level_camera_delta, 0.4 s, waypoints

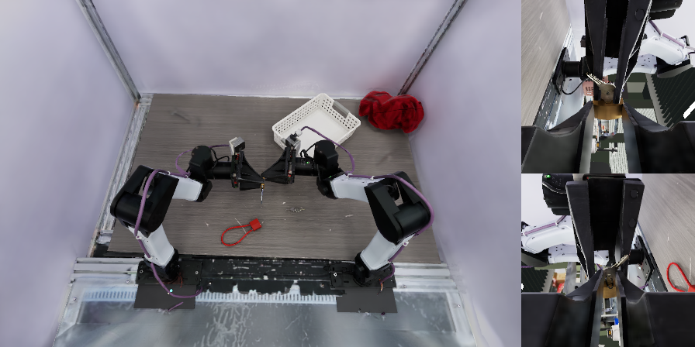R 21 758 406, -99 9 11, 10 99 5, 14. L 5 759 384, 100 1 -1, 1 -100 2, 30. Camera 933, 1 88 48, 100 -1 0

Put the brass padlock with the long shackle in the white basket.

R502500502500499512486 L502500499499499500470
